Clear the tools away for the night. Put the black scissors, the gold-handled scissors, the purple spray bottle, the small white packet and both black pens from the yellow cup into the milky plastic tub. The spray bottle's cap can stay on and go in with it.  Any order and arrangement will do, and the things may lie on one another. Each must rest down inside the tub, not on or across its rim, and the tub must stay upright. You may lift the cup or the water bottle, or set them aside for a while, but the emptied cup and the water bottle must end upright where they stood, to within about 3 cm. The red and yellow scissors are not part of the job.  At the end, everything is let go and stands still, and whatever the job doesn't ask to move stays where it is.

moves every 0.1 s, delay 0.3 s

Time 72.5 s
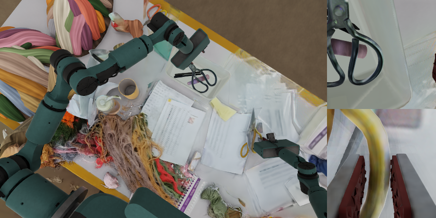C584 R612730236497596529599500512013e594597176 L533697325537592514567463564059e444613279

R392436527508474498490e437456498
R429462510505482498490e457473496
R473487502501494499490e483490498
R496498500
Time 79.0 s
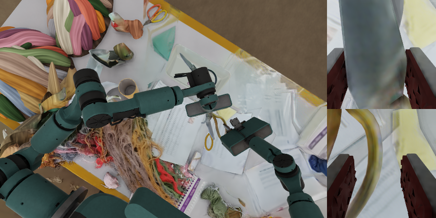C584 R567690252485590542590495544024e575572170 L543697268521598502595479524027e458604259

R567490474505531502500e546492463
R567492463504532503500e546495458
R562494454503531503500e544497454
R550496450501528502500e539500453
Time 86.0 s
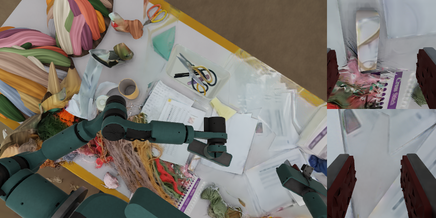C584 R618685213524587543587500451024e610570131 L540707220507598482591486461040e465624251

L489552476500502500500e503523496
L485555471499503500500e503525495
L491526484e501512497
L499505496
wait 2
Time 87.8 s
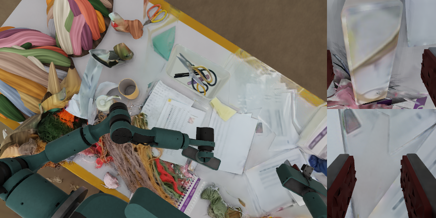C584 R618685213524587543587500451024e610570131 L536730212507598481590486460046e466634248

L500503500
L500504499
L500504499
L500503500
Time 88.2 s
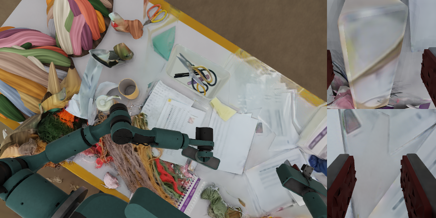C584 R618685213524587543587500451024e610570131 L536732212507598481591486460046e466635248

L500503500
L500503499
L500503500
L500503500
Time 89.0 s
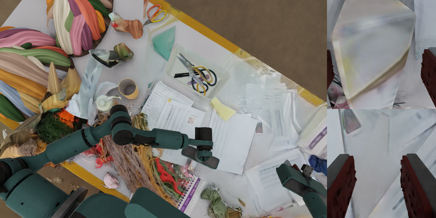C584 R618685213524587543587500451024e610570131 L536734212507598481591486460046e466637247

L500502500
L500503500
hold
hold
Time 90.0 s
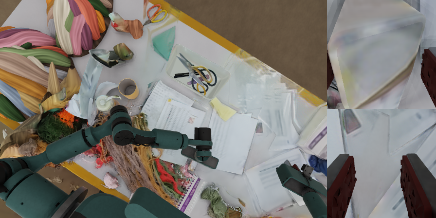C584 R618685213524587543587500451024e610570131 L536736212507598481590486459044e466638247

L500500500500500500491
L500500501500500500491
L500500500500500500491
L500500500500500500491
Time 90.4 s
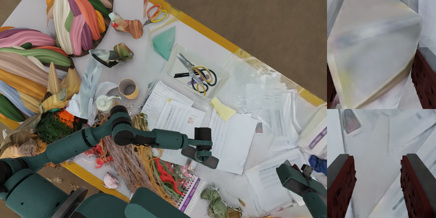C584 R618685213524587543587500451024e610570131 L536736212507598481590486459032e466638246

L501500500500500500491
L500500500500500500491
L500500500500500500491
L500500500500500500495
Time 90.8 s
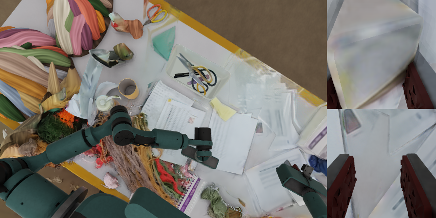C584 R618685213524587543587500451024e610570131 L536736212507598481590486459022e466638246

L500500500500500500495
L501494500500500500495
L500488500500500500506
L500489501
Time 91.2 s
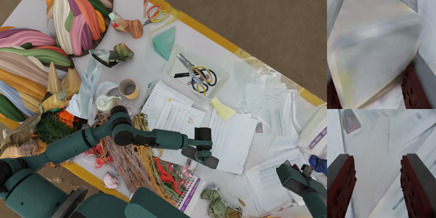C584 R618685213524587543587500451024e610570131 L536736212507598481590486459022e466638247

L500489500
L500487500
L500489500
L500495501
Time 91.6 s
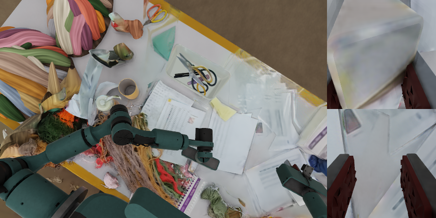C584 R618685213524587543587500451024e610570131 L536732211506598481590486459022e466635247

L500499501
hold
hold
L499495514500496500500e497493508
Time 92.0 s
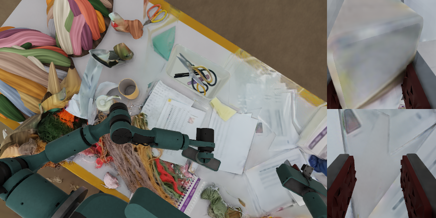C584 R618685213524587543587500451024e610570131 L536729212506598481590486460022e464629252

L495481551500486501500e488476529
L491461590499475502500e475455548
L485441607497467500500e461440554
L481428600495465497500e450434550
L482430578494470496500e451443536
L488452546495481496500e466464520
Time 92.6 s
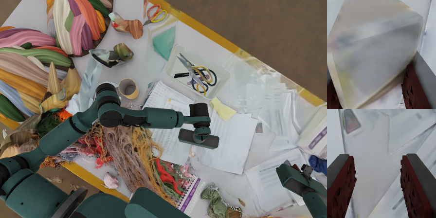C584 R618685213524587543587500451024e610570131 L530710248513597481599487499022e453614266

L496481517498493498500e486486507
L499497503
hold
hold
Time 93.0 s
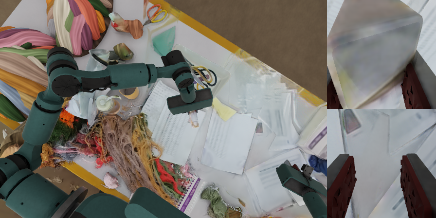C584 R618685213524587543587500451024e610570131 L526693266522595480596483522022e442600276

hold
L501504516499494500500e498504504
L499514555495479500500e495516512
L491526597492465500500e490530521
L479531616493460500500e487538524
L469530604495465499500e486536520
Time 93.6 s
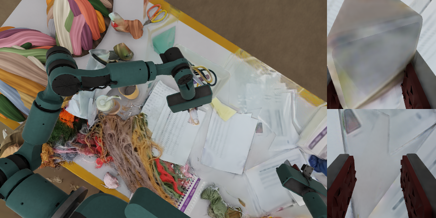C584 R618685213524587543587500451024e610570131 L526696276524595479592484536022e440604279

L475521568498478499500e489524513
L489509525499492500500e496511505
L499502503
hold
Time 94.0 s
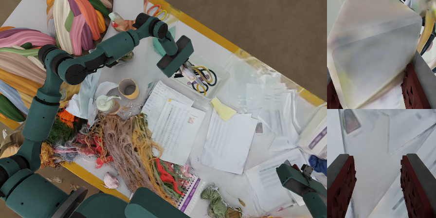C584 R618685213524587543587500451024e610570131 L515708319534593487562488577022e436616286

hold
hold
hold
L500518501e503512499
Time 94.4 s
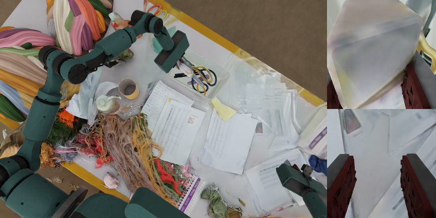C584 R618685213524587543587500451024e610570131 L516708320534593487562488578022e436621286

L500553501e510537496
L499560498e511542494
L499531496e505520497
L499506498
L503504500
L501502499
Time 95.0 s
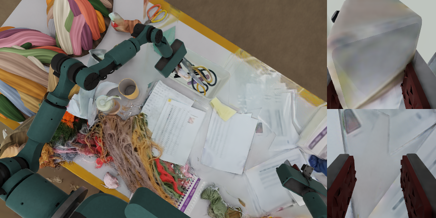C584 R618685213524587543587500451024e610570131 L515725319534593487562489578022e438630285

hold
hold
L500500500500500500514
L500500500500500500513
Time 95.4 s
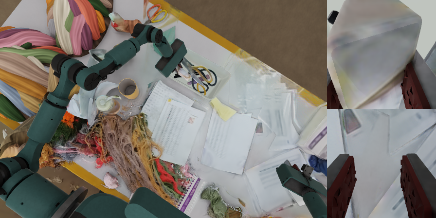C584 R618685213524587543587500451024e610570131 L515725320534593487562488578022e438630285

hold
hold
hold
hold
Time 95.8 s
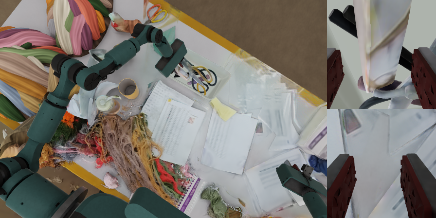C584 R618685213524587543587500451024e610570131 L515725320534593487562488578035e438630285

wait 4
L501481501e497487502
L502437502e489459506
L501405501e483441505
L500419502e485452502
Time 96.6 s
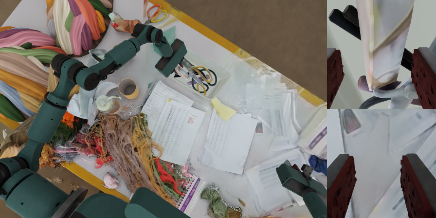C584 R618685213524587543587500451024e610570131 L515724319533593486563489577035e437625285

L499464501e493480500
L499494500
hold
hold
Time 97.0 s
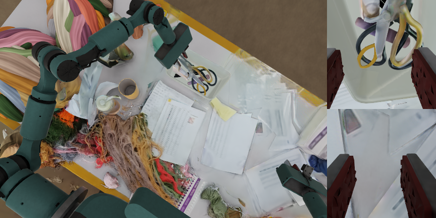C584 R618685213524587543587500451024e610570131 L516693319534593487562487577035e433611286

hold
hold
hold
hold
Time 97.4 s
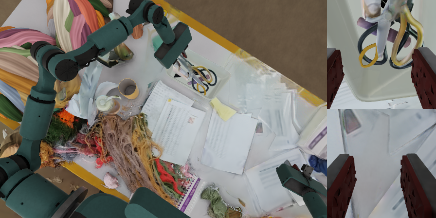C584 R618685213524587543587500451024e610570131 L516693319534593487562488577035e433610286

hold
hold
hold
hold
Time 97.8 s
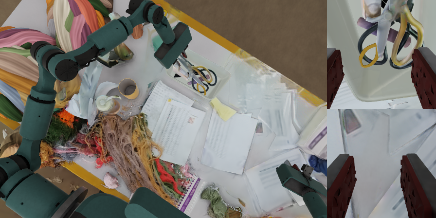C584 R618685213524587543587500451024e610570131 L516693319534593487562488577035e433610286

hold
hold
hold
hold
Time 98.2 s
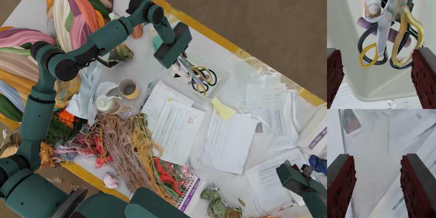C584 R618685213524587543587500451024e610570131 L516693319534593487562488577035e433610286

done
